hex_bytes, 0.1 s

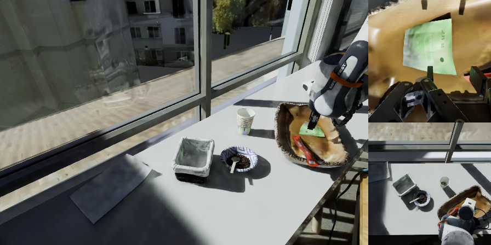R 544 555 781, 18 94 30, -51 35 -79, 52. Camera 648, -3 55 83, 100 5 0

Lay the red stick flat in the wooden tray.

80E85F7D37C78398D668C
